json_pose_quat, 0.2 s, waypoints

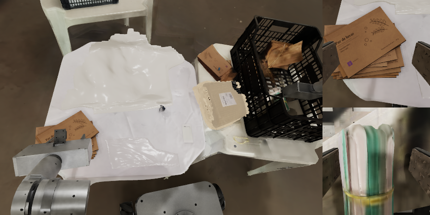R 482 -560 40, 24 -6 -97, -23 -97 1, 71. L 368 448 147, 56 2 -83, -1 -100 -3, 78. Camera 176 295 725, 41 -24 -88, -19 -96 18
{"right": {"position": [0.482, -0.560, 0.040], "rotation": [0.017, 0.985, -0.114, 0.125], "gripper": 0.071}, "left": {"position": [0.368, 0.448, 0.147], "rotation": [0.015, -0.957, 0.009, -0.290], "gripper": 0.078}}

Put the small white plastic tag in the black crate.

{"right": {"rotation": [0.017, 0.986, -0.114, 0.124], "gripper": 0.070}, "left": {"position": [0.367, 0.446, 0.147]}}
